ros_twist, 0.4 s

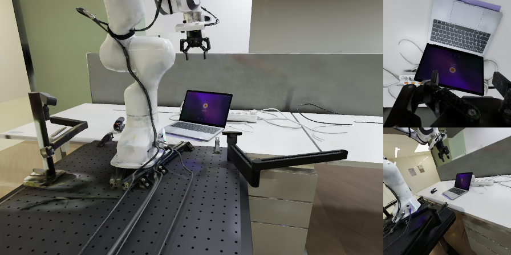R 472 -113 378, 13 -7 -99, 10 99 -6, 84. Camera -780 -333 438, 93 18 -31, 19 -98 0

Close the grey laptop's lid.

twist: {linear: {x: 0.180, y: -0.046, z: -0.137}, angular: {x: 0.05, y: -0.01, z: -0.18}}
gripper: {position: 0.084}
